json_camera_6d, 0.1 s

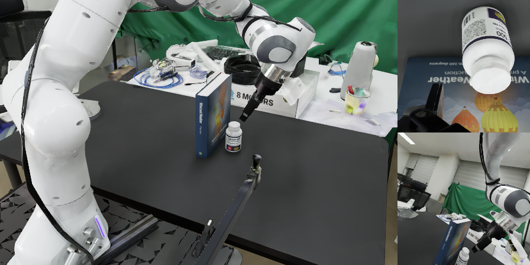R 159 -60 1183, -38 68 63, -43 47 -77, 85. Camera 717, 0 -85 -52
{"arm": {"position": [0.159, -0.060, 1.183], "rotation": [0.816, 0.566, -0.114, -0.431, 0.467, -0.772], "gripper": 0.085}}

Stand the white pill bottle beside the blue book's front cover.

{"done": true}
